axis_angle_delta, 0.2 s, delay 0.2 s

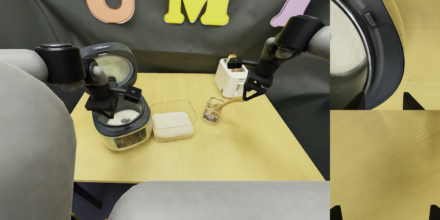R 479 -237 280, 7 10 -99, 87 -49 2, 57. L 392 237 268, 10 -1 -100, -99 3 -10, 25. Base. Camera 64 60 623, 69 0 -72, 0 -100 0

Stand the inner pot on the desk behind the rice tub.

right position: 0.0 0.0 0.0; rotation: -0.66 -0.70 0.26 0.1; gripper: 5.8
left position: 1.0 2.0 -5.9; rotation: -0.14 0.96 0.24 1.9; gripper: 2.6
